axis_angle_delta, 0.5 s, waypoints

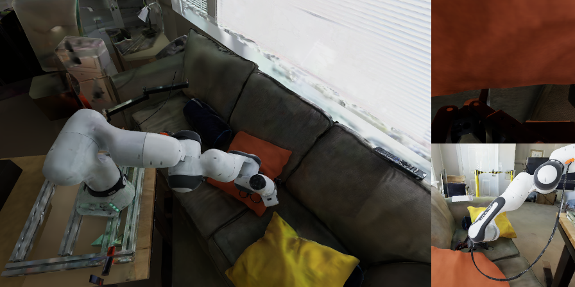R 755 65 243, 49 21 -85, 56 68 48, 88. Camera 363 -429 1353, 6 62 -78, 99 -10 0

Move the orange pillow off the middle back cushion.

position: 0.0 -0.2 -0.7; rotation: 0.05 -0.05 -1.00 1.5; gripper: 8.7
